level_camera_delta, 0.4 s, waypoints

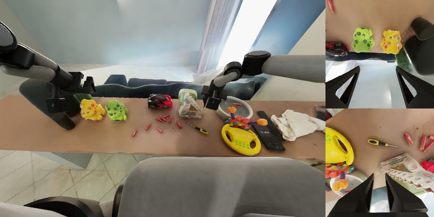R 228 366 365, -1 100 -2, -91 0 41, 27. L -327 263 342, -2 89 46, -100 -1 -3, 90. Base. Camera 491, 0 73 69, 100 0 0

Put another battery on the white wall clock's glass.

R405521468502445500502 L500500500500500500501
